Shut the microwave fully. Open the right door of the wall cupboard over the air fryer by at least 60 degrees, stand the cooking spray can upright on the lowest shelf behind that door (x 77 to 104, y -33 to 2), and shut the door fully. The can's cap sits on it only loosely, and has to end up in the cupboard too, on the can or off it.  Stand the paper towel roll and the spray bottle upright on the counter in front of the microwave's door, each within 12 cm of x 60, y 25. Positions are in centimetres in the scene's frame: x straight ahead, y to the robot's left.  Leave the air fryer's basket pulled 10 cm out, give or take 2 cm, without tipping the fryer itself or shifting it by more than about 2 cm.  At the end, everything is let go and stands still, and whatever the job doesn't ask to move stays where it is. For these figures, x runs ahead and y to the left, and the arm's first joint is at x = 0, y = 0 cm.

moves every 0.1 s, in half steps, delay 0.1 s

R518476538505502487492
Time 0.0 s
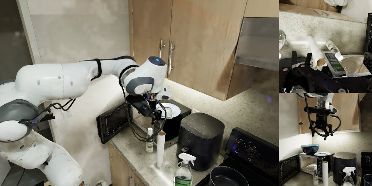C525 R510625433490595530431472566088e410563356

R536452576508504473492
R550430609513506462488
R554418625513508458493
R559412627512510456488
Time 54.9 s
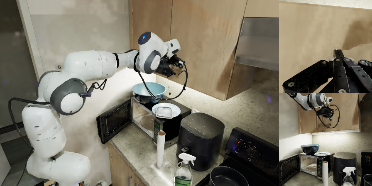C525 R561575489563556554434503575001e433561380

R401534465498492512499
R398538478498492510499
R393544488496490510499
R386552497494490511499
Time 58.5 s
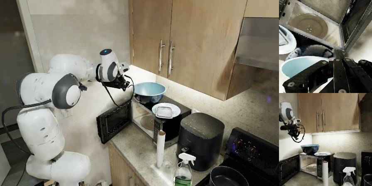C525 R474626525521587545408502539001e424561383

R433528532493492503499
R432532535493492503499
R430534535493492505499
R423540539492490506499
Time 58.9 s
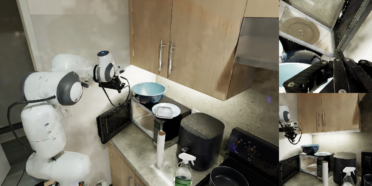C525 R464632530517589542406502534001e424561388

R435530531493492505499
R436534533493492503499
R434538534493492503499
R427544537493490503499
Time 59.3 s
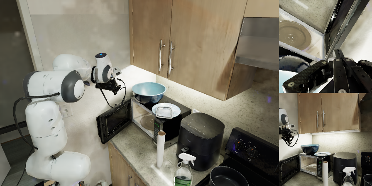C525 R456638536513591540405501530001e424562395

R439534530493492503499
R437538531494492502499
R436540533494492502499
R428548536493492503499
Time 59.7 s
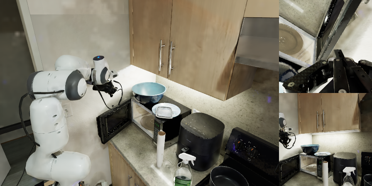C525 R447647541510593536403500525001e423565402

R441536529494494502499
R439540532494494502499
R438544534494494502499
R431550537494494502499
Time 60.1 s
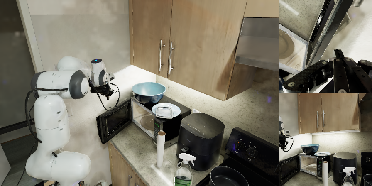C525 R440654545507594534402500521001e423567408

R441538531
R445546529496498502499
R449552528498498501499
R449558528498498501499
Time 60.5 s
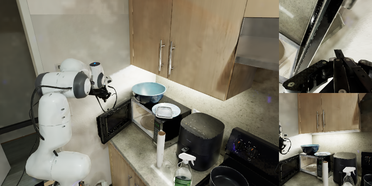C525 R433662549505595530402499518001e423570415

R456570525
R467578520
R478566516
R485568511e513520527
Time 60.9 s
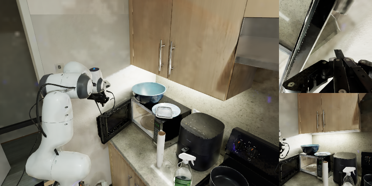C525 R429675552503596528401498516001e423574421

R487572505505502496499e517520525
R488558503505502496499
R502544490
R515528479
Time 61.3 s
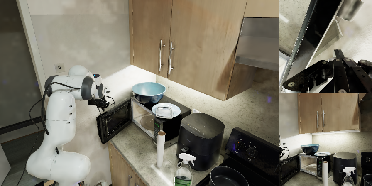C525 R429686553504596528401499517001e426577426

R522508469506500498499
R522496465506500498499
R528490454507500497499
R537490439507502495499
